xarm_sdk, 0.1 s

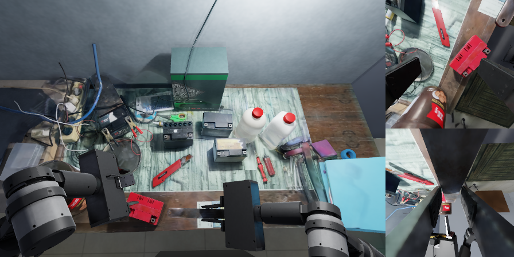R 414 24 135, 2 72 -70, -100 3 1, 27. L 484 250 181, 11 -18 -98, -94 -35 -4, 86. Camera 403 74 773, 41 -1 -91, -1 -100 1
right.set_servo_cartesian([413.9, 24.2, 134.9, 179.4, 45.7, -92.3])
right.set_gripper_position(267)
left.set_servo_cartesian([484.3, 249.9, 180.5, -177.7, -12.1, -70.1])
left.set_gripper_position(848)

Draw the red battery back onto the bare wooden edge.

right.set_servo_cartesian([413.7, 11.5, 135.9, 179.4, 45.8, -93.7])
right.set_gripper_position(0)
left.set_servo_cartesian([475.8, 246.9, 174.4, -177.3, -10.6, -75.5])
left.set_gripper_position(844)
